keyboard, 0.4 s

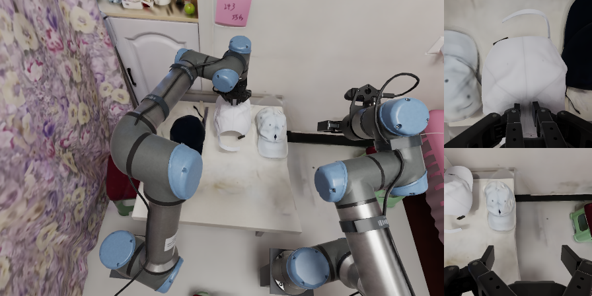R 371 643 444, 3 87 49, 100 1 -7, 88. L 70 846 714, 0 100 0, -100 0 7, 17. Camera 1082, 2 86 50, 100 -2 0

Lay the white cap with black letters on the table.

L> d1 f83 e3 x17
